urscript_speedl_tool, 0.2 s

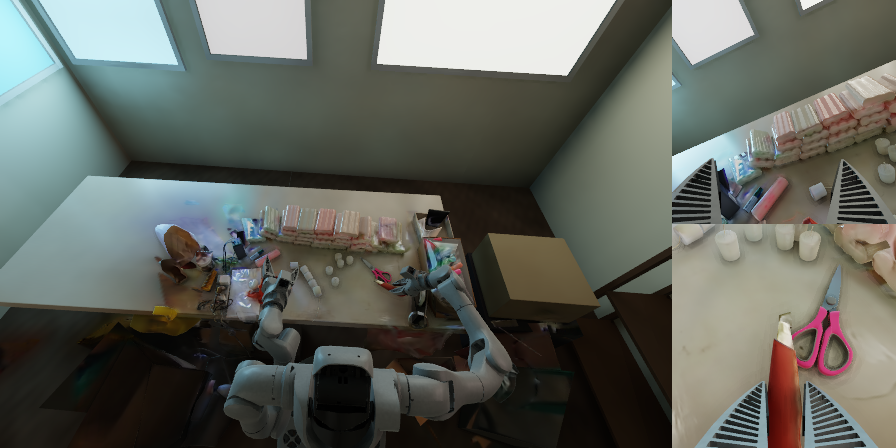R 326 1274 624, -45 85 26, 50 0 86, 37. L -187 989 583, -3 38 93, 90 41 -14, 119. Camera 1327, 2 78 63, 100 -3 0

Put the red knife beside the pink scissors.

speedl(in_tool([0.037, 0.130, -0.009, -0.08, 0.00, 0.13]), a=5) # right
rq_move(255) # right
speedl(in_tool([0.000, 0.000, 0.000, 0.00, 0.00, 0.00]), a=5) # left
rq_move(2) # left
